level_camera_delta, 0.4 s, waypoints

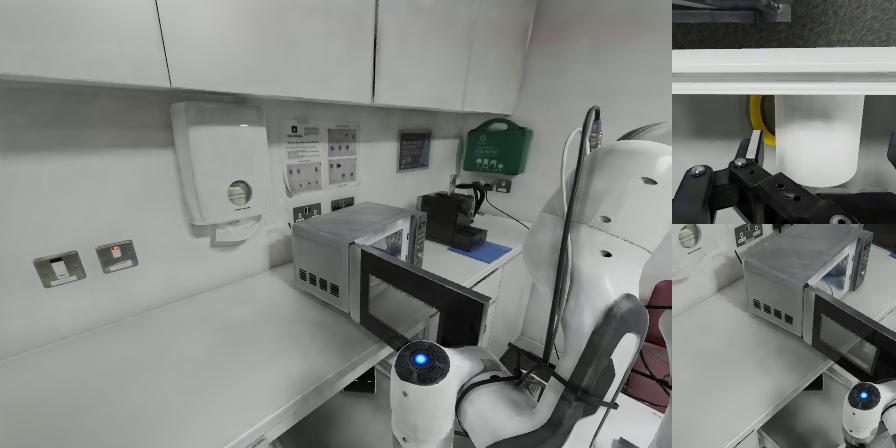R 141 624 296, 9 100 4, -79 10 -61, 88. Camera 534, 0 31 95, 100 1 0

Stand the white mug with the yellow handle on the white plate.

R500546500499500501500
